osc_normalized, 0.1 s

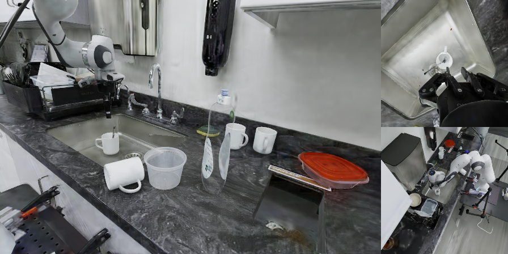R 546 332 189, 1 0 -100, 59 81 0, 38. Camera 17 -460 490, 80 49 -36, 54 -84 8

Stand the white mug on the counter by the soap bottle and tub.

[0.001, 0.002, -0.001, 0.000, 0.000, 0.000, 0.10]
